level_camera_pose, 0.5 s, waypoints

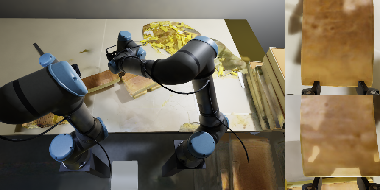R -153 924 721, -23 97 -12, -43 1 90, 58. L -403 921 601, 23 97 10, 43 -1 -90, 58. Camera 988, 2 86 51, 100 -2 0
R462731430477597488457501590058 L399730400523597510543499410058

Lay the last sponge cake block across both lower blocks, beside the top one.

R468728434477597488457501590058 L406728403523597511544500410058
